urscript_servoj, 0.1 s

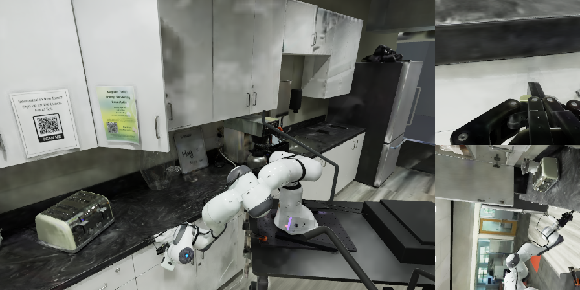R joints 55 81 -42 -92 -45 155 -40, 667 50 -82, 52 -69 -50, -80 -60 -1, 0. Camera 302 1081 883, 6 -94 -33, -100 -7 0
servoj([0.9568, 1.4167, -0.7283, -1.6108, -0.7855, 2.7051, -0.7059])
rq_move(255)

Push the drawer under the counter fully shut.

servoj([0.9948, 1.3791, -0.7317, -1.6634, -0.7929, 2.6987, -0.6951])
